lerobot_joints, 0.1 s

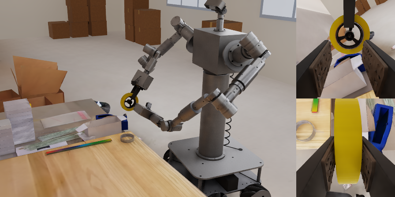R joints 135 -86 -116 -111 19 104 52, 440 -147 249, 57 6 -82, 10 -99 -1, 22. L joints 34 68 2 -82 -52 -42 25, 444 -4 234, 11 -99 -1, -82 -8 -57, 34. Camera 980 1615 908, -32 -88 -34, -94 34 0
{"right_j1.pos": 134.6, "right_j2.pos": -86.0, "right_j3.pos": -115.6, "right_j4.pos": -110.9, "right_j5.pos": 19.1, "right_j6.pos": 104.0, "right_j7.pos": 52.0, "right_grip.pos": 28, "left_j1.pos": 34.4, "left_j2.pos": 68.1, "left_j3.pos": 2.4, "left_j4.pos": -81.5, "left_j5.pos": -52.2, "left_j6.pos": -42.5, "left_j7.pos": 24.6, "left_grip.pos": 44}

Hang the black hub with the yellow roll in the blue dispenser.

{"right_j1.pos": 134.8, "right_j2.pos": -86.4, "right_j3.pos": -114.9, "right_j4.pos": -110.2, "right_j5.pos": 18.6, "right_j6.pos": 104.1, "right_j7.pos": 51.4, "right_grip.pos": 14, "left_j1.pos": 34.4, "left_j2.pos": 68.1, "left_j3.pos": 2.4, "left_j4.pos": -81.5, "left_j5.pos": -52.2, "left_j6.pos": -42.5, "left_j7.pos": 24.6, "left_grip.pos": 42}
